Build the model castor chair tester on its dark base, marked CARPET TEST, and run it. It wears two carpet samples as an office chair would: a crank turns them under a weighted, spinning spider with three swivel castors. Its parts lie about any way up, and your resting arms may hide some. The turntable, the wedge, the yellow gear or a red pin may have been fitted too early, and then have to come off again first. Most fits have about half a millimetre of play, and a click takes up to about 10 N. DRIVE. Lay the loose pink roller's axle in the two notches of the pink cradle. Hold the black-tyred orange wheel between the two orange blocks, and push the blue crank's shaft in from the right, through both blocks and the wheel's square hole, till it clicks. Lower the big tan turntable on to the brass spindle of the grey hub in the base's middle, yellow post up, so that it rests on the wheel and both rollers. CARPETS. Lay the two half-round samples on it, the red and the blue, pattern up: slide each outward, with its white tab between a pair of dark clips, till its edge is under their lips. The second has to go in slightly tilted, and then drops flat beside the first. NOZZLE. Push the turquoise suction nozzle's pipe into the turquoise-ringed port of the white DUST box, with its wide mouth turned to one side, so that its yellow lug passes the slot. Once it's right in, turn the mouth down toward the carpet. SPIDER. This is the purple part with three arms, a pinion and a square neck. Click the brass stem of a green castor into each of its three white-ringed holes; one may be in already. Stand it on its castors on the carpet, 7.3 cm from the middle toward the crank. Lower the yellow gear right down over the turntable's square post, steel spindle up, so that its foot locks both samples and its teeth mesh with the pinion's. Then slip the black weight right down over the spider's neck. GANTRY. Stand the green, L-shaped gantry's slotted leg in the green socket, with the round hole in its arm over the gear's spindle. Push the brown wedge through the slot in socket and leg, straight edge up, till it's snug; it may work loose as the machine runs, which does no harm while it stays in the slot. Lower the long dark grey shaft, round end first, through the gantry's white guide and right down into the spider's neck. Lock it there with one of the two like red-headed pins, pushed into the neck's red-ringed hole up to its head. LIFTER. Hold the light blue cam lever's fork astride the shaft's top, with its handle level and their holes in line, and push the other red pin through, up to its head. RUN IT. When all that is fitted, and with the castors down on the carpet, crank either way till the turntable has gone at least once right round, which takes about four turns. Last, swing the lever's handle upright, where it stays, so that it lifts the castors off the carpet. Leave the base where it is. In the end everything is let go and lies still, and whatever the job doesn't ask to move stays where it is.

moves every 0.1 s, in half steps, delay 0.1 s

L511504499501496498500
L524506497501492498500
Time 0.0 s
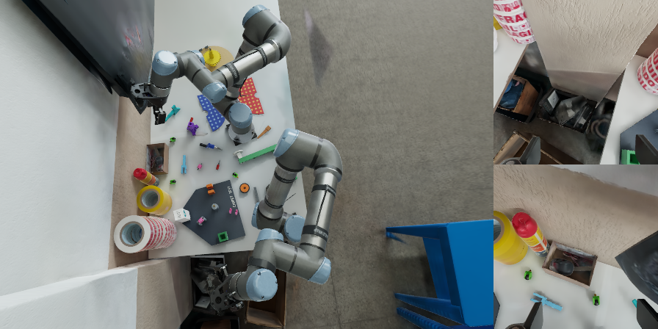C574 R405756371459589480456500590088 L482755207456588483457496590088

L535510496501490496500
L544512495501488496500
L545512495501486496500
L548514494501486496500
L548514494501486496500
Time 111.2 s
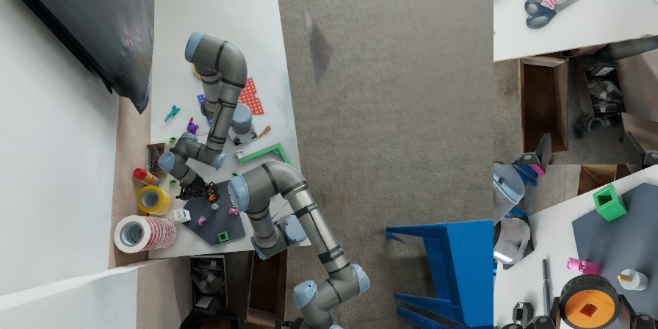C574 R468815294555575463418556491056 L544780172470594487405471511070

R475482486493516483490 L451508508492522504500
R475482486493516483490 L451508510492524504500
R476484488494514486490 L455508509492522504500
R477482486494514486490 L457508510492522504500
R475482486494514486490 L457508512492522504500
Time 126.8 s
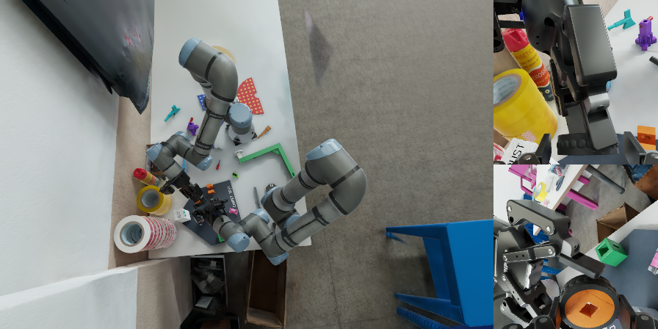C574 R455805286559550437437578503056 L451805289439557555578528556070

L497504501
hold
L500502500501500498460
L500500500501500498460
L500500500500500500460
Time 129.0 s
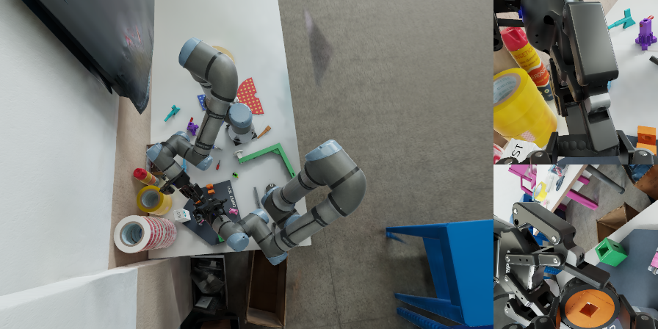C574 R455805286559550437437578503056 L451806289439557555578528556057

R500500500500500500514
hold
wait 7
R494494506
R487488515
R479482521
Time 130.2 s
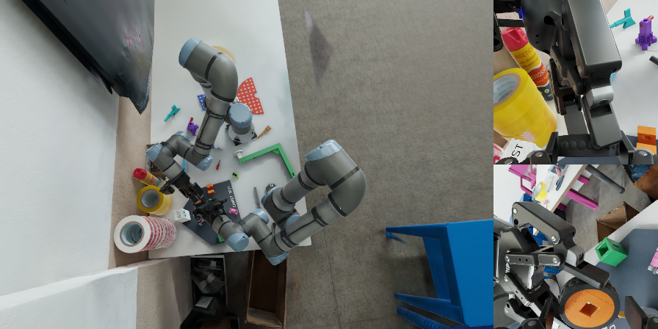C574 R455805287560550437437578503070 L451806289439557555578528556057

R475476526
R475476526
R475476526
R478478524
R481482519
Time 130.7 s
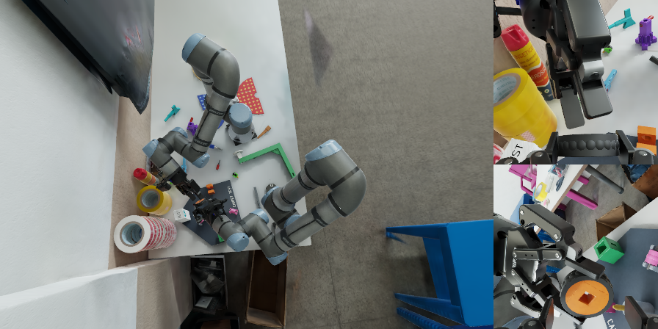C574 R451802290560550437437578503070 L451806289439557555578528556057

R466470533
R453458550
R457462545
R468470534
R481480521
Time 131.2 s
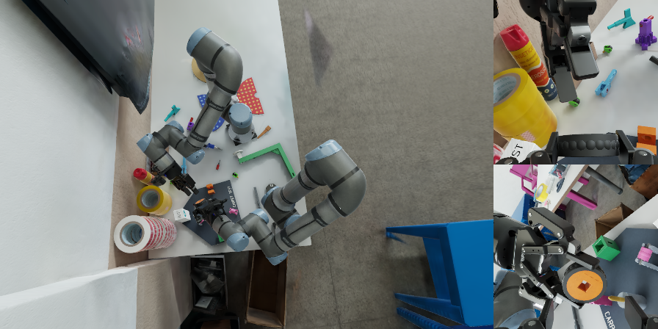C574 R446798295560550438437578503070 L451806289439557555578528556057

R490488512
R494494505
R497496501
hold
hold
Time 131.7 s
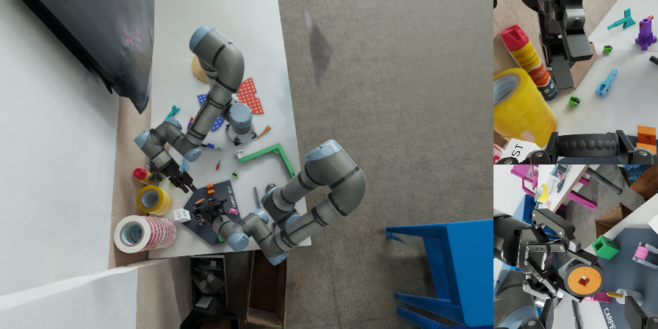C574 R444796297560550437437578503070 L451806289439557555578528556057

hold
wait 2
R500504513494496511471
R501506523490492524471
R501508530489490528471
R501514536490488532490
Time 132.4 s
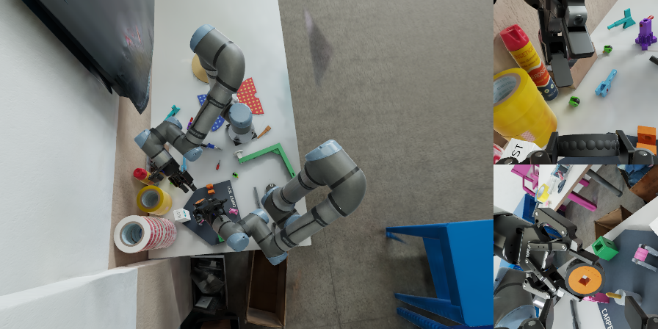C574 R444796298558551437434575500066 L451806289439557555578528556057

R502516540491486535478
R505518544491484537494
R504516535493486529500
R505518537495484528500
R507520538498484527500
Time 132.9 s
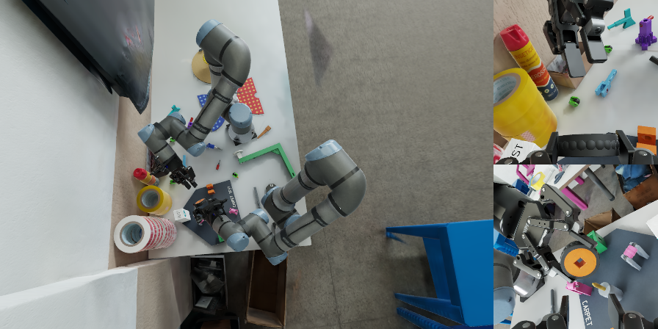C574 R445798304553558438422562491041 L451806289439557555578528556057

R510522541500482527500
R510522541500482527500
R512524542500482525500
R512524542500480525500
R512526543500480525500
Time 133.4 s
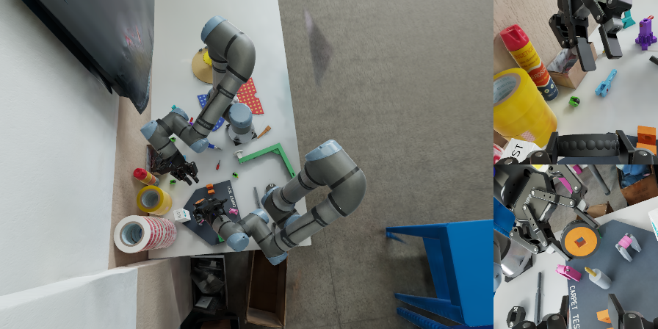C574 R446800309550564442415551484041 L451806289439557555578528556057

R513526544502478526500
R510522535502482520500
R512522535503482518500
R512522535503482518500
R513524540503480518500
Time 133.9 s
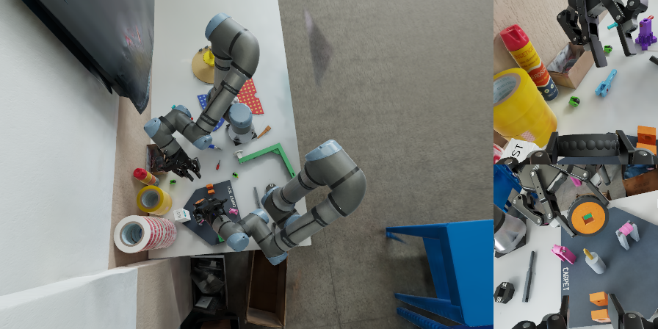C574 R447804315547570447412541475041 L451806289439557555578528556057

R512526542505478518500
R511524537503482516500
R511524539503480516500
R511526539503480516500
R512526542505478516500
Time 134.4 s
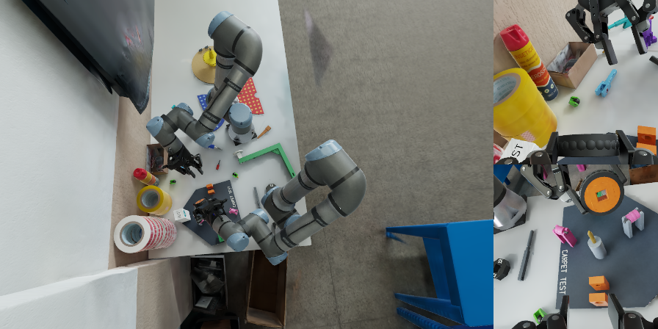C574 R449807320546575453412533467041 L451806289439557555578528556057

R512528543505476516500
R513526540506478514500
R512526542504478514500
R512526542504478514500
R512526543504476514500
